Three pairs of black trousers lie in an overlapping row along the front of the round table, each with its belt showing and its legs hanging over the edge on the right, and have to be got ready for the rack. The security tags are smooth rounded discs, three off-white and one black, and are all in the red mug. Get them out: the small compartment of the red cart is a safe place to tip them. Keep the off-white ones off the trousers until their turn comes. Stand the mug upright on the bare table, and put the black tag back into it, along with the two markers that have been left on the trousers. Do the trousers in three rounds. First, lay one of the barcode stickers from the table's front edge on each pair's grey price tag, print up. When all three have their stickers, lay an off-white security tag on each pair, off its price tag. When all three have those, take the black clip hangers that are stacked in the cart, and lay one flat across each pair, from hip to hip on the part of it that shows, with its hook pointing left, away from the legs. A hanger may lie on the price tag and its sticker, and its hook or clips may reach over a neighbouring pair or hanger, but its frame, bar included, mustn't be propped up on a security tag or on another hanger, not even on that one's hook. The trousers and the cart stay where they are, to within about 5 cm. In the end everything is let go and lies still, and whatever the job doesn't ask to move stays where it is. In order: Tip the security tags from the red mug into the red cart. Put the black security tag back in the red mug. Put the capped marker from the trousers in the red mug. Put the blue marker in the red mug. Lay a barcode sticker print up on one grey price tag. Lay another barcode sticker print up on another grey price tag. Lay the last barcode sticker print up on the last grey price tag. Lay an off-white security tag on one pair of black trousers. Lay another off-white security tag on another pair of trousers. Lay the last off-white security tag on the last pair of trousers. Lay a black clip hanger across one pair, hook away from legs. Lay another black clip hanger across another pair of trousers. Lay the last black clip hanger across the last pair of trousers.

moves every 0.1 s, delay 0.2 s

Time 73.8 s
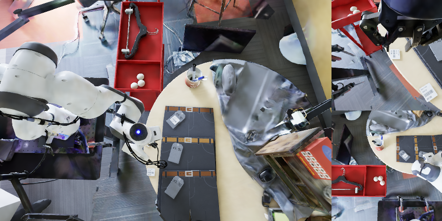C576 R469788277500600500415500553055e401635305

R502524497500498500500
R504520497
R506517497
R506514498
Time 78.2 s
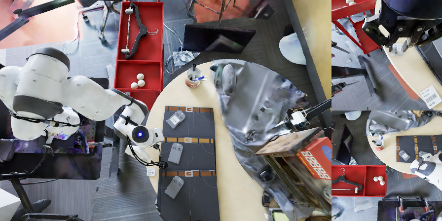C576 R474792275502600500412502548039e407640304

R567485468499487503490
R570497463498486504490
R564509464498488504490
R558517468498489504490
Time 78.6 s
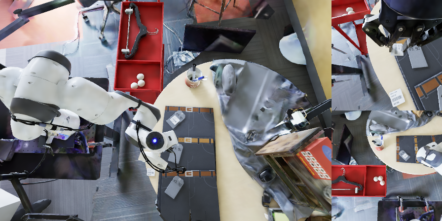C576 R493783267504600502408503538039e410642301

R539525479498492504490
R524529488498495504490
R511525494498497504490
R505519498499498503490
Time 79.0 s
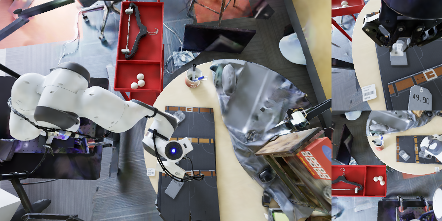C576 R507789259503600501405502531039e419652298

R503508498
R503501498
R503496498
R501497499
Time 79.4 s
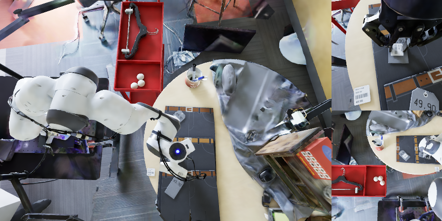C576 R507795259501600501405501530039e423657297

R501497499
R500497499
R500497499
R499498499
R499499499
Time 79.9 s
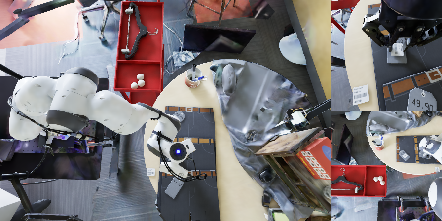C576 R508794259501600501405501530039e423657297

hold
hold
hold
hold
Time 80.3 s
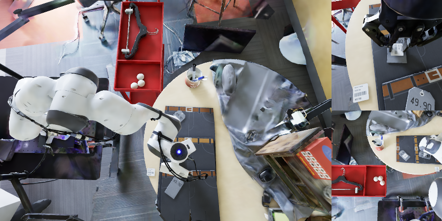C576 R508794259500600500404500528039e423657297

hold
hold
hold
hold
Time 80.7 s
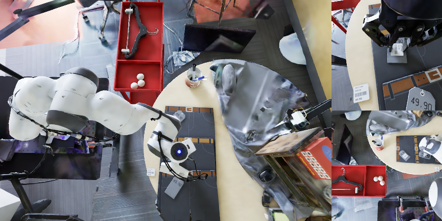C576 R508794259500600500404500529039e423657297

R500499500500500500516
R500499500500500500516
R500499500500500500516
R499499500500500500507
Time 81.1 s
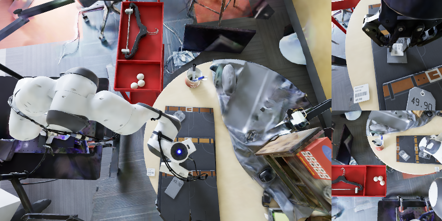C576 R508794259500600500404500529047e423657297

R497485499500502500500
R495471497500505500500
R481468488499519500500
R468469480499533500500
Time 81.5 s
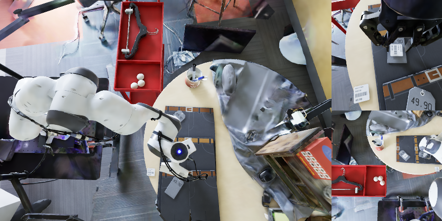C576 R508793259500600500405500531055e422655297

R454478474499543500500
R446486475500547500500
R444492477501550499500
R446495477501551497500
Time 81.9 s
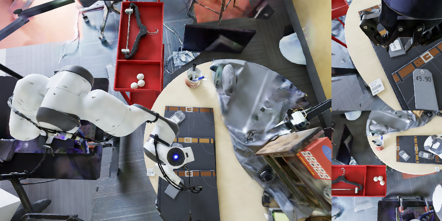C576 R500786249498600498423500563055e418651297

R447498477501552496500
R447500476500552496500
R451502479500548497500
R456503481499544497500
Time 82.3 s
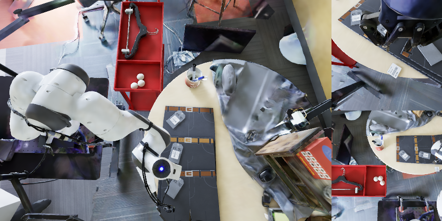C576 R485787240498600500465499594055e416648297

R471500490499530497500
R483497498499517497500
R493494503499508497500
R497493505499504496500
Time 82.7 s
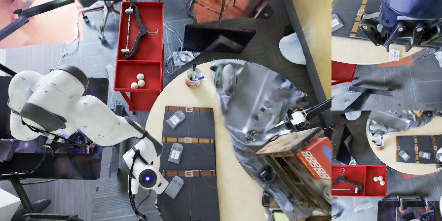C576 R475790234497600501499499600055e415647296

R497493504499503496500
R496493503499503496500
R496494502499502497500
R497495502
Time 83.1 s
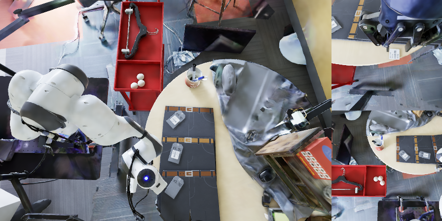C576 R475789235499600500502500600055e414646297

R498497501
hold
hold
R501501499
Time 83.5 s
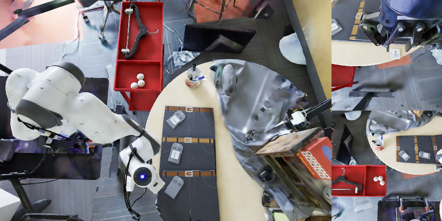C576 R474788236500600500504500600055e413644298

R501501499
R501501499
R501501499
R501501499
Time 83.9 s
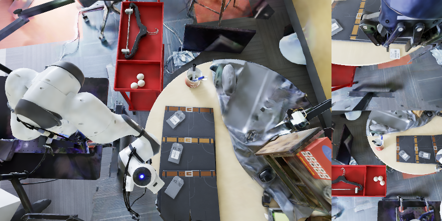C576 R473788236500600500503500600055e412644298

R501501499
R501501499
R501501499
R502511499500501501500
R502519499500502501500
R502525498500503501500
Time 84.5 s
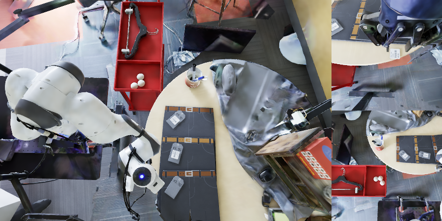C576 R473788236501600500503500600055e413645298

R503527498500503501500
R505525497
R506522496500502500500
R506519496
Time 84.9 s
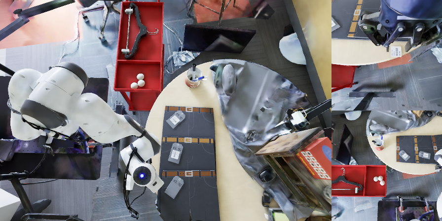C576 R473793236500600500506500600055e415647298

R506515496
R505513497
R505512497
R505513498
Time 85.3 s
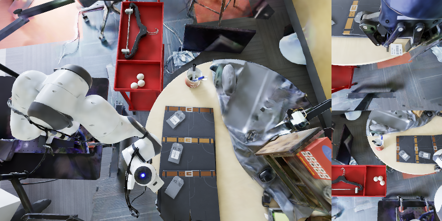C576 R473797236500600499507501600055e417649297

R505514498
R505512498
R505510498
R505508498
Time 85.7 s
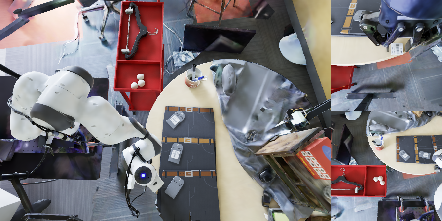C576 R473798236500600499507501600055e418651297

R505506498
R504505498
R503504498
R500500500
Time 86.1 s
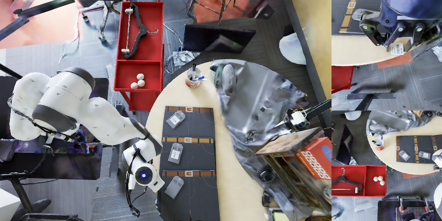C576 R474800236500600500507500600055e419652296

hold
hold
hold
R499500501500500500479
R499500501500500500479
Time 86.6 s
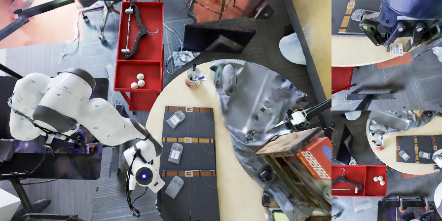C576 R474800235500600500507500600055e419652296

R498499501500500500482
R496499502500500501493
R496500502
R496500502
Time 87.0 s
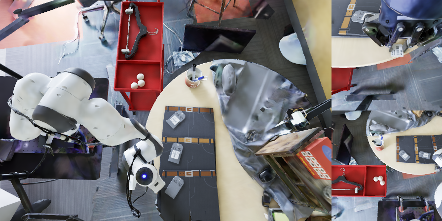C576 R475799235501600499507500600039e419652296

R496500502
R496500502
R496500502
R496500502
R496500502
R496500502
R496500502
R496500502
R496500502
R496500501
R497500501
R497500501
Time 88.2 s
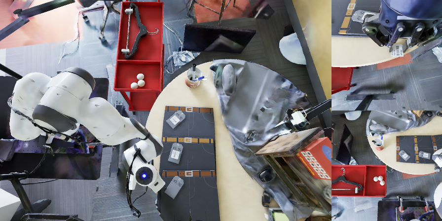C576 R474799235500600499507501600039e419652296

R498500501
R498500501
R498500501
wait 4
R500484500
R500469500
R515458491501507499490
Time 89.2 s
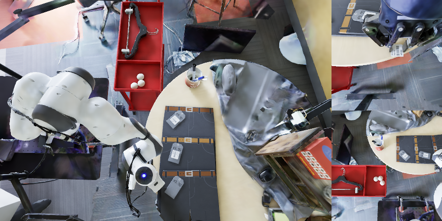C576 R473799236499600499507501600039e418651297

R532450483501513497490
R553456471501521496490
R567466461500527496490
R575480454499530498490
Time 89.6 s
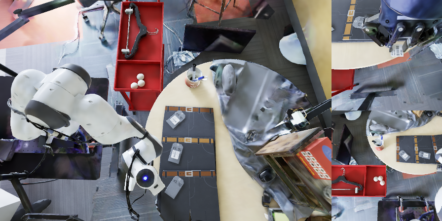C576 R476789233498600501518499598039e417649297

R579494449498531500490
R573508451497526500490
R566518455497522500490
R549526468497513500490
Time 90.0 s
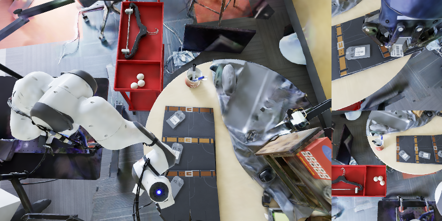C576 R493781222499600502548499588039e421655294

R537530480499507499490
R529526490500503497490
R525521495501501496490
R524511497501500495490
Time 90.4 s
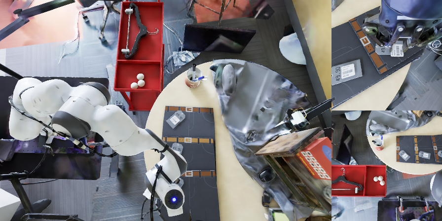C576 R499789215496600499557503582039e428666291

R523505497501500495490
R523501497501500495490
R522500497501500494490
R521500497501500495490
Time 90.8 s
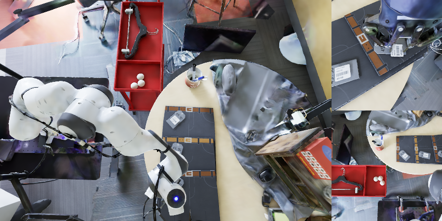C576 R500792215495600498558504582039e429670290

R520501497502500495490
R517501497501500496490
R512502497501500497490
R507502499
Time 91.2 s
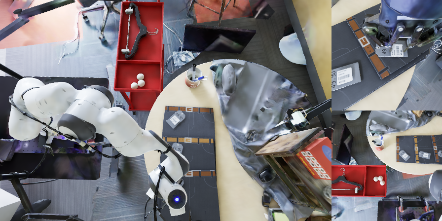C576 R503792214498600499558502581039e429670290

R503501500
hold
hold
R499499501
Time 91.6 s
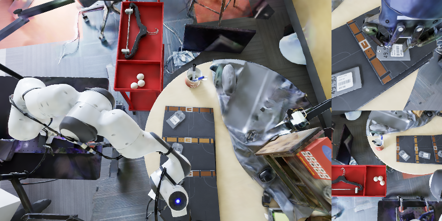C576 R505792214500600500559500581039e430672288

R498499501
R498499501
R498499501
R498499501
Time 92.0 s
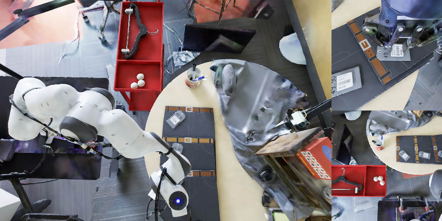C576 R506792214500600500558500581039e430672288

R498499501
R498499501
R498499501500500500516
R498498501500500500516
R498498501500500500516
R498498501500500500507
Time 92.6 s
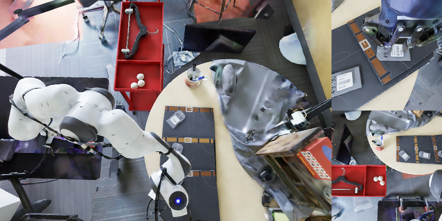C576 R506792214500600500558500582047e430672288

R496483508500497500500
R494468514500495500500
R486466539500486500500
R477470562500478501500
